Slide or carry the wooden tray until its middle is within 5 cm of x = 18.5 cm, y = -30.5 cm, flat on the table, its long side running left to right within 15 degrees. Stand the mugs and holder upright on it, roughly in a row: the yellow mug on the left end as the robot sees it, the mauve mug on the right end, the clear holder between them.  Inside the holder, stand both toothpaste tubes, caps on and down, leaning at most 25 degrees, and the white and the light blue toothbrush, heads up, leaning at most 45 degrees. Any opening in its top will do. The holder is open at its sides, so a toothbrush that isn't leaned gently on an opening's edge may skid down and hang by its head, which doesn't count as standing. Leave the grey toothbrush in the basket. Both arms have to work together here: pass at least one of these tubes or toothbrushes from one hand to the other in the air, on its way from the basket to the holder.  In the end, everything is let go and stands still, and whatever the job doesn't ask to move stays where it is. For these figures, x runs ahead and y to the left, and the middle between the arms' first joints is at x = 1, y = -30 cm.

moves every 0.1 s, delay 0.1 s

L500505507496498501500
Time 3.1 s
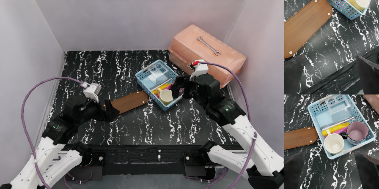C560 R539664353470541586596514526086 L460681332556548568583461460086

L500511513493495503500
L501519524487492505500
L501523531484488506500
L500521537483485506500
L500514540485484506500
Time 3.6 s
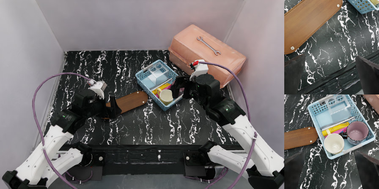C560 R539664353470541586596514526086 L461692337547564561588462471086

L500509542487483505500
L499509542487483505500
L499510542486483506500
L498513542485483506500
L498515541484483507500
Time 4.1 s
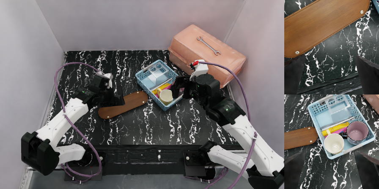C560 R539664353470541586596514526086 L462702351529582549595469496086

L498516539483483507500
L498517538483483508500
L497518536482483508500
L496517533483483509500
L494515528484484508500
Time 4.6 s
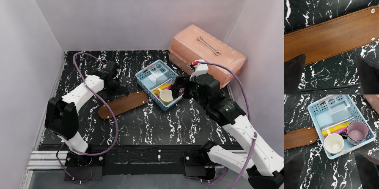C560 R539664353470541586596514526086 L464712367512594531596481519086

L494510521486487507500
L493506515488489506500
L493503511490490506500
L493501509491491505500
L493501507492492505500
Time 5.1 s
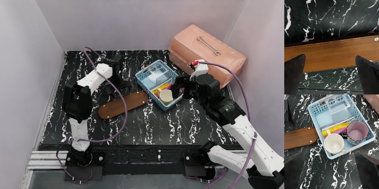C560 R539664353470541586596514526086 L465719376502599517594492533086

L492500506493493504500
L492498504494494504500
L493497503495495504500
L494497504495495504500
L494498505495495504500
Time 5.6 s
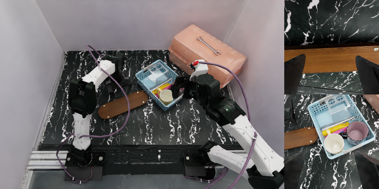C560 R539664353470541586596514526086 L465721379499600510592498538086

L494498504496496503500
L493497501497496503500
L492494498498497503500
L493492499499497502500
L493492500499498502500
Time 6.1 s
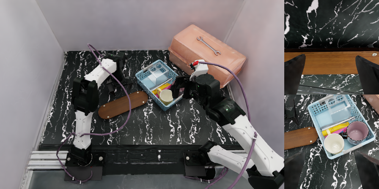C560 R539664353470541586596514526086 L465723380497600507592500540086

L494492501
L494493501
L496497500
L498501498
L499501498
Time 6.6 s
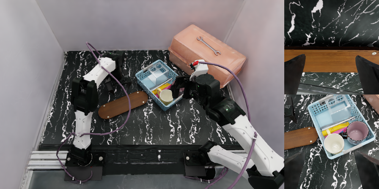C560 R539664353470541586596514526086 L464721380496600506591501542086

hold
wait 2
L501509501
L501518501
L501527499
L501535496
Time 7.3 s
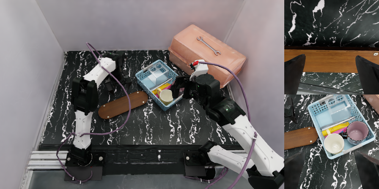C560 R539664353470541586596514526086 L463722380495600506591502542086

L502531495
L504525496
L509516491502503499500
L514510484502506499500
L519506474502510499500
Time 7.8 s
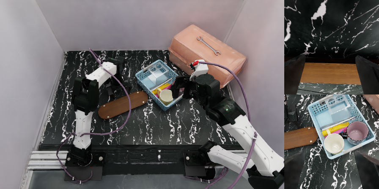C560 R539664353470541586596514526086 L463731378494600504591504542086

L526498468503514499500
L528491462504517498500
L527488461504518497500
L523490460503518497500
L519492461503517497500
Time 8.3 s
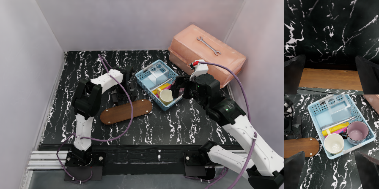C560 R539664353470541586596514526086 L471733365493600504596505528086

L514494471502514497500
L511495473502513497500
L509495476502512497500
L508495475501511497500
L509494475501511497500
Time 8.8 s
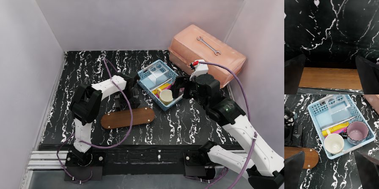C560 R539664353470541586596514526086 L475733356495600506599504516086

L507495481501509497500
L505496482500508497500
L504496483500508497500
L505496483500508497500
L505496481500508497500
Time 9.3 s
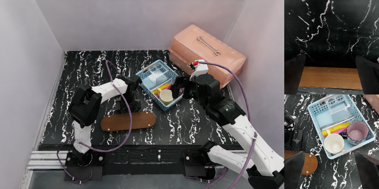C560 R539664353470541586596514526086 L476733352495600507599504510086

L505495481500508497500
L504496482500507497500
L504496486500506497500
L503496489500505497500
L503496490500505497500
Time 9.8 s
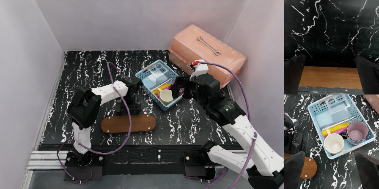C560 R539664353470541586596514526086 L477732349495600507600504506086

L503496491500505497500
L503496491500505497500
L503496492500504498500
L502497494500503498500
L501499497
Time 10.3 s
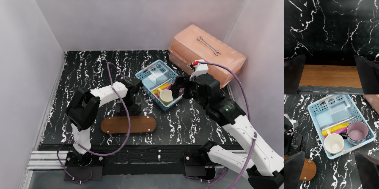C560 R539664353470541586596514526086 L477731347497600508600503503086

hold
hold
hold
hold
R501509509498504499460 L500491508
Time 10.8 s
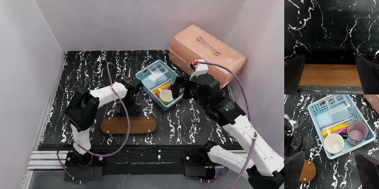C560 R539664353470541586596514526086 L477731347498600508600502501086

R502518517495508499460 L499481515
R502528527492512498460 L496472514500503500482
R504532534491515498487 L493467511502507499482
R505531537492517498492 L487471504502509500487
R506528537494518499500 L482478497502512500500
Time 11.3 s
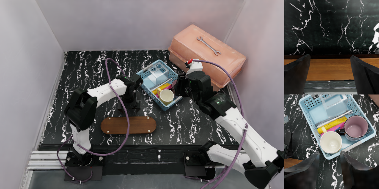C560 R538674359479551583598512518036 L477726349500600509600500497069

R507522537496519500500 L481484496504515498500
R507519538497519500500 L479492494504516498500
R507520540497520500500 L478500492503517498500
R506516541498520500500 L481501495505518497500
R505511542500520501500 L484501498506518497500
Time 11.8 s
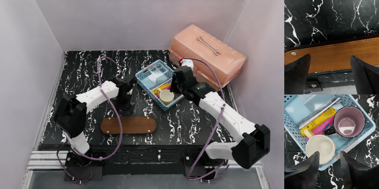C560 R540691371497565576600507498036 L470721345504599510598498479069

R506510543500520500500 L484500499506519496500
R506513543499520500500 L485499500507519496500
R507514542498519499500 L485500500506518496500
R508517540497520498500 L484501498506519496500
R509519538496520497500 L483501498506521495500
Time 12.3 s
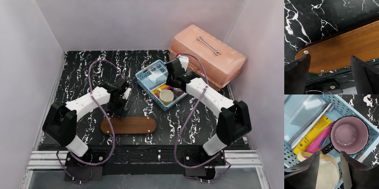C560 R540702385513571569598504478036 L463721341510599513591496458069

R509515530496517497500 L485501499506519496500
R510511523497515497500 L484501497506521495500
R511507517498513497500 L483501496507523495500
R510499512500510497500 L479502493507526494500
R510496509501508497500 L477501492507527494500
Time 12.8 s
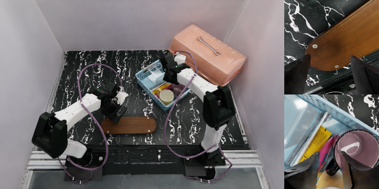C560 R540711395523576561593500464036 L455722337518597514578494438069

R510494504501506497500 L478500493507529494500
R509491504502505497500 L479501492507530494500
R508491505502504497500 L480502490506529495500
R508491505502504497500 L482503488504527496500
R507493505502503498500 L486503488502524496500
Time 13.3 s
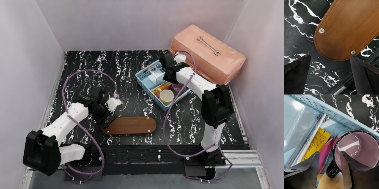C560 R541711395526576560592500461036 L445722334529594516556497417069

R506497503501502498500 L489503489501521497500
R504501500 L491504490500517497500
L492503490500515497500
L493503491499513497500
L495502492499511497500
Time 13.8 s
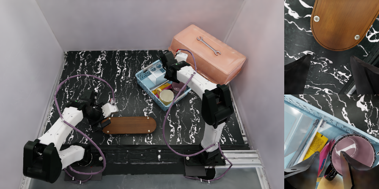C560 R543709396529574560591498458036 L440722332535593514537500407069

L496502492498510497500
L495503491498510497500
L497502492498507497500
L499503493497505497500
L502502494497503497500
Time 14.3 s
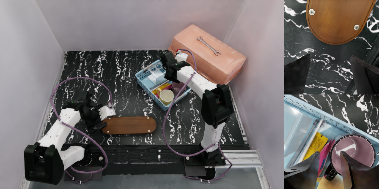C560 R543709396529574560591498458036 L438722330537592512527501404069

L503502496497501498500
L502502496496500498500
L502502496496500498500
L502502496496500498500
L501502497497499499500
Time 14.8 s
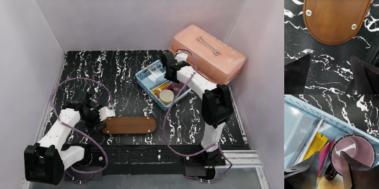C560 R543709396529574560591498458036 L438722330539592510525500403069

hold
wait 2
R500508500 L501510501
R502515499 L502520501
R502522499 L505527502
R503525498 L507527506
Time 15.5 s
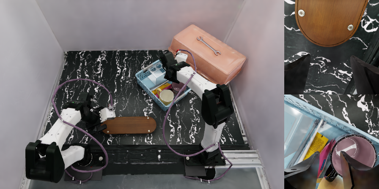C560 R543711396529574560591498458036 L438726328539592506525496403069

R501523501 L510518511505499499500
R501522502 L512512513506499499500
R500521503 L518505512506499500500
R501521502 L523502511504499500500
R501514502 L530500509503498500500
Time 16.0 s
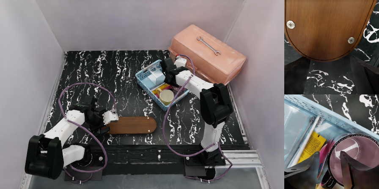C560 R544719395529575560591498458036 L442733328540592505524495403069

R501509501 L531500509503497501500
R501505501 L523499510504496501500
R501504501 L521497513505495501500
R502505500 L519496515506494501500
R502505499 L520495515506495501500
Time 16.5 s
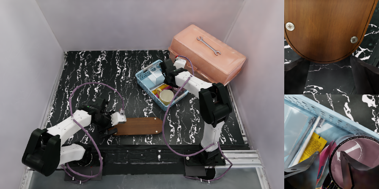C560 R544721396529574561591499458036 L451734326539592503522493403069

R502505499 L520494515506496500500
R502504499 L519494516506496499500
R501503499 L519494516506497499500
L519494515506498498500
L520494515506498498500
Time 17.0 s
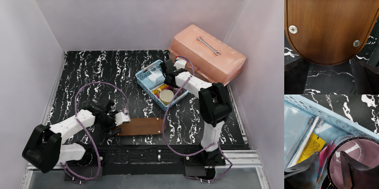C560 R544722396529574560591498458036 L455734326537593504525494403069

L520494515506498497500
L519493515506499497500
R499499500500500500463 L516493515506499497500
R500499500500500500463 L514493515506499497500
R500499500500501500476 L513493515506499497500
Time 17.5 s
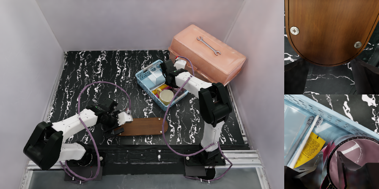C560 R544722396528575560591498459016 L457734326536593504526494403069

R501498501500501500491 L513493515506499497500
R501498501500501500491 L513493515507500497500
R501498501501501500491 L511494514506500497500
L509494513506499497500
L506494512505499498500
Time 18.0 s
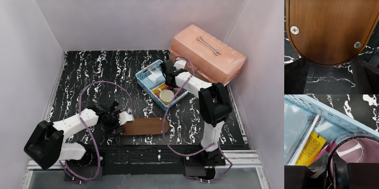C560 R544722396528575560591499459009 L459734327537593505525495403069

L505494509504499498500
L502495506503500499500
L500498503
hold
L498500500
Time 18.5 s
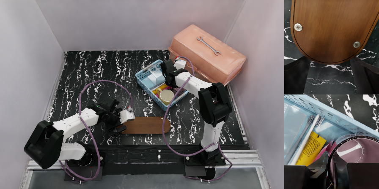C560 R544722396528575560591499459009 L461733330539592508526498403069

hold
hold
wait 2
R500485500
R499471500
R496457500
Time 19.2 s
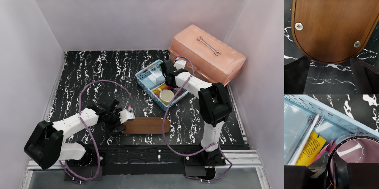C560 R544722395528575560591498459009 L461733330539592509526499403069

R492443502
R490441503503501500491
R492439501503501500491
R493440498
R493438496
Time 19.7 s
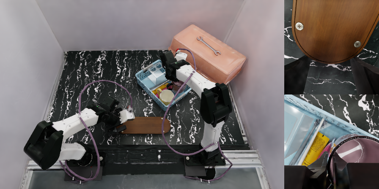C560 R543708397529576559591498458009 L461733330539592509526499403069

R494451496
R496460481502494499491 L492491497
R497467465501488498491 L484482496
R498477453502482498491 L491470501499500499468
R496476449505479500491 L502462507499501498468
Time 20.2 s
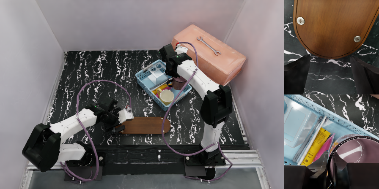C560 R541699393527577558593496462009 L459730330539592511526501404064

R495477457508479502491 L512464507497502497477
R492482467510479503491 L521475509495503496500
R489488474510479504491 L527486510493503496500
R488492473509479504491 L533491514493503495500
R488488482509484504491 L527494509494502495500
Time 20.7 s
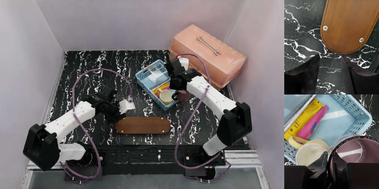C560 R542700374513578561599495484009 L464717338542590513525502403037

R487485483510484504491 L530490512495502494500
R487486482511483504491 L533488515496501493500
R488491474510480504491 L541485521497501491500
R490490479508484504491 L532491514496501493500
R489494476506483503491 L533491514496501492500
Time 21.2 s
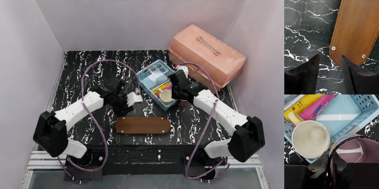C560 R541702363500576565600498502009 L475713346547588511522500402037

R487497476505483502491 L536489517497501492500
R486499470506480502491 L543486521497502491500
R486496476505483503491 L535490515497501492500
R484494476504483503491 L535491515497501492500
R480487479505483503491 L536490515497501492500
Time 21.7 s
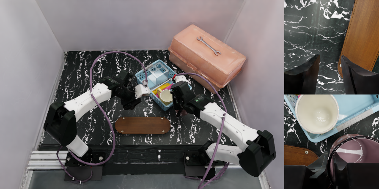C560 R539705351488576564598498520009 L485709353553584510520499402037

R476485474505481503491 L544487520497502491500
R481486479505485503491 L536491514497502492500
R479484479504485503491 L536492512497502492500
R476483478503485502491 L537492512497503492500
R469480473503482502491 L545488518497503491500
